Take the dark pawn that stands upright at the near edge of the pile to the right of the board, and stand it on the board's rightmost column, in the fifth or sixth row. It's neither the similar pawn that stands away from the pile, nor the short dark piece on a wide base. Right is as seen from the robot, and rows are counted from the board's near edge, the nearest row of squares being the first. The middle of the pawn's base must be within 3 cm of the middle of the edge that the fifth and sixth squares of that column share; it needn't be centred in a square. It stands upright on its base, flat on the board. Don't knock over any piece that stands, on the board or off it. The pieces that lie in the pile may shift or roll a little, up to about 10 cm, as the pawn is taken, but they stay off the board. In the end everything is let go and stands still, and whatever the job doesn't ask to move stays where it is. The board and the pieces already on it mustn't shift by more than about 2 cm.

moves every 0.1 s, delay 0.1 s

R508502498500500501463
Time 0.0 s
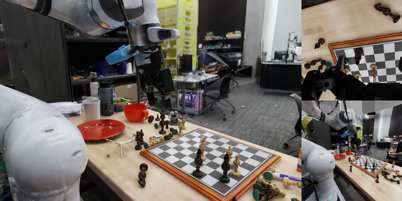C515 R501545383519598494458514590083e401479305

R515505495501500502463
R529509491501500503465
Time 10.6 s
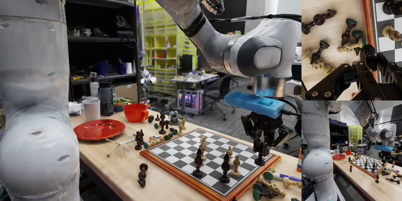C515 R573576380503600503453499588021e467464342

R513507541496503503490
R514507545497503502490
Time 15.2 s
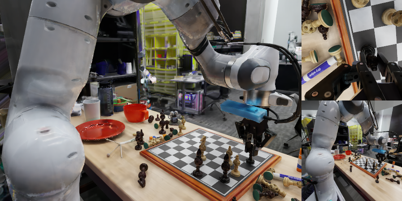C515 R579590403500600499455501589020e482473355

R504515503
R504515503
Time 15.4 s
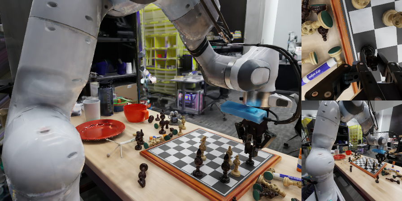C515 R578591402499600499455501589020e483473355

R505512504
R505511504
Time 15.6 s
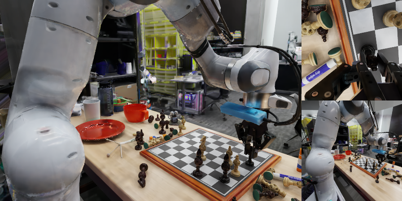C515 R578592402499600499455501589020e483473356

R505511504
R505511504
R505511504
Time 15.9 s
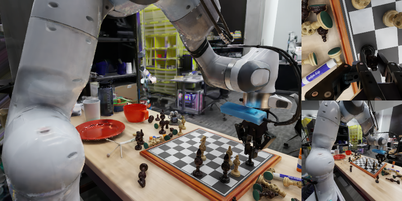C515 R578592402499600499455501589020e483473356

R500500500500500500490
hold
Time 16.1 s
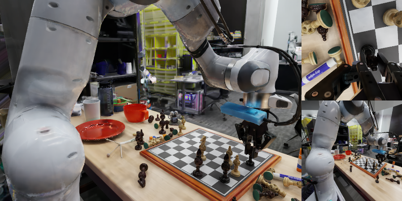C515 R579592402500600499455501589020e483473356

hold
hold
R500500500500500500526
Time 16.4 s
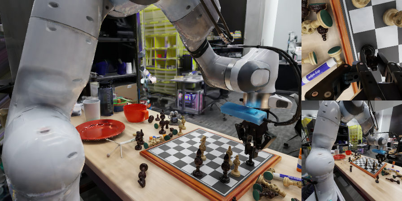C515 R579592403500600499455501589020e483473356

R500500500500500500526
R500500500500500500526
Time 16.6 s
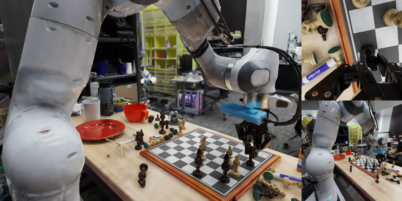C515 R579592402500600499455501589024e483473356

R500500500500500500518
R500499500500500500510
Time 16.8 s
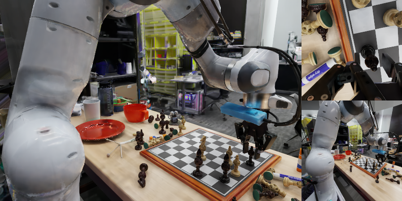C515 R579592402499600499455501589041e483473356

hold
hold
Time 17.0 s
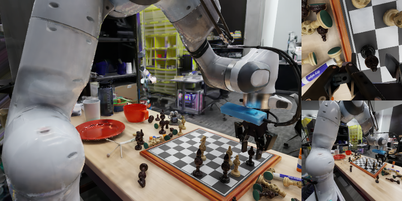C515 R579592402499600499455501589047e483473356

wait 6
R500490500
R500481500
R500460500
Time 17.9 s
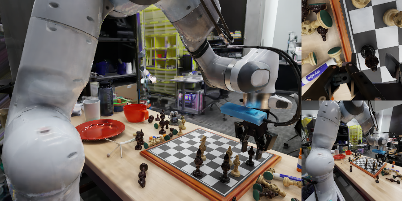C515 R579592403500600499455501589047e483473356

R499442500
R498429498
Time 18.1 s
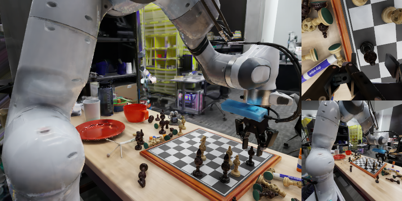C515 R579587403500600500455500589047e482472355

R497425497
R497446496
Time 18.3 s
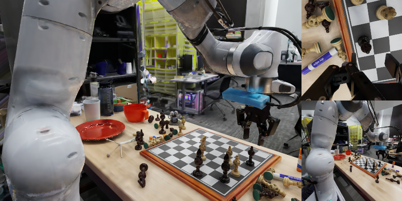C515 R579577404500600500455500589047e479470353

R497469494
R498490494
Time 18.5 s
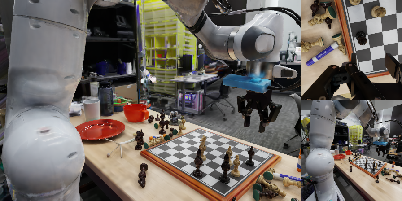C515 R579568404501600501455499589047e476469351

R499500494497501501500
R500502494497501501500
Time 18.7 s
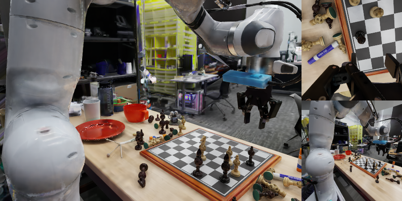C515 R579566404501600502455499589047e475468350

R500502494497501501500
R501502495
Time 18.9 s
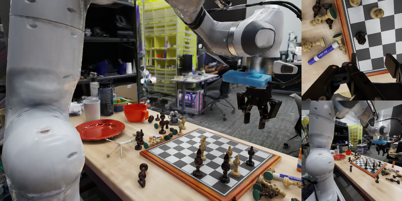C515 R579566404500600501455499589047e475468350

R502501497
R502501499
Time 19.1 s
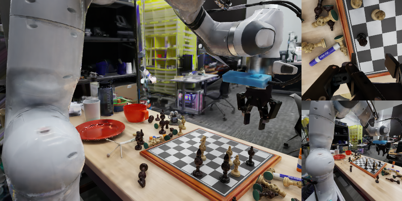C515 R578566403500600500455500589047e475468351

R502500500
R502499501
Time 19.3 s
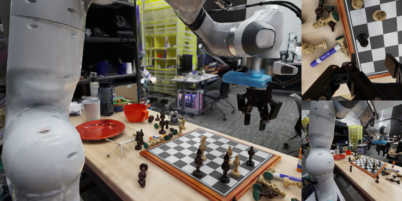C515 R578567402500600499455501590047e476468351

R502499501
R501499501
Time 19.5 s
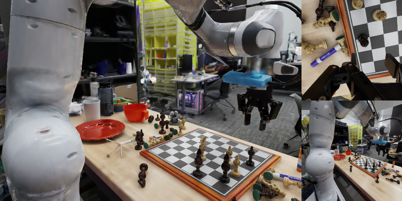C515 R578567402500600499456501590047e476468351

hold
hold
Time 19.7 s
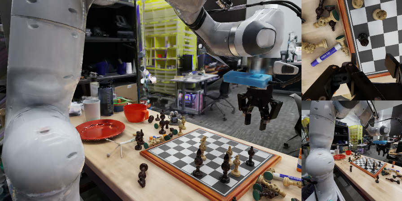C515 R579567402500600499456501590047e476468351

hold
hold
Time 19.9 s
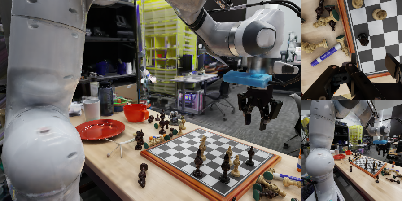C515 R579567403500600499456501590047e476468351

hold
hold
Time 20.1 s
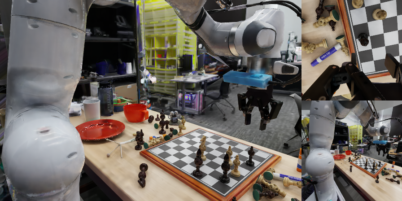C515 R579567403500600499456501590047e476468351

hold
hold
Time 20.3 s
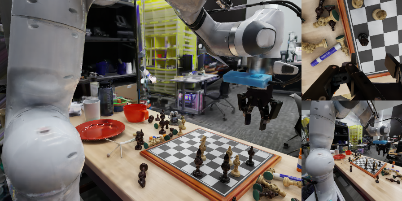C515 R579567403500600499456501590047e476468351

hold
hold
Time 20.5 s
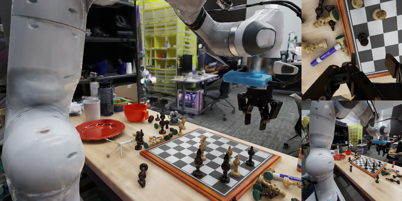C515 R579567403500600499456501590047e476468351

hold
hold
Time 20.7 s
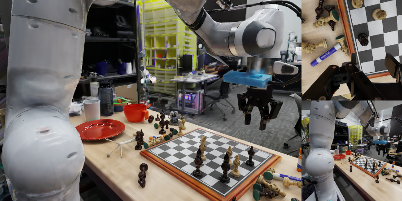C515 R579567403500600499456501590047e476468351

hold
hold
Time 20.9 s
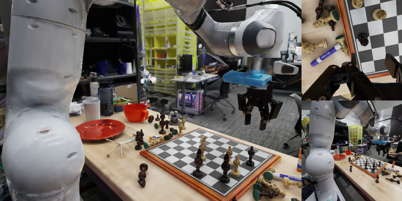C515 R579567403500600499456501590047e476468351

done
